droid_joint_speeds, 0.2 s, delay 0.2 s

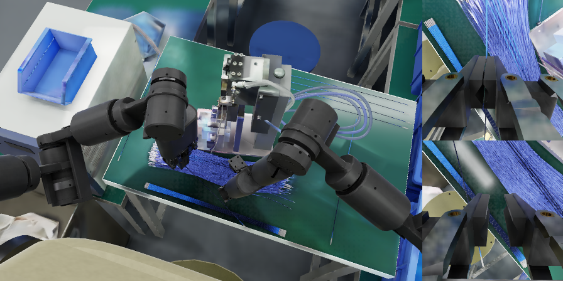R joints -31 95 28 -88 51 100 26, 339 -5 106, 12 23 -97, 77 -64 -5, 16. L joints -125 -103 149 -97 -28 124 -137, 369 135 84, -1 1 -100, 90 -44 -1, 1. Camera 69 -40 938, 40 13 -91, 32 -95 0

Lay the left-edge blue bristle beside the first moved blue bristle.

[0.00, 0.03, 0.00, 0.01, 0.00, 0.00, -0.01, 0.77, 0.00, 0.00, 0.00, 0.00, 0.00, 0.00, 0.00, 1.00]
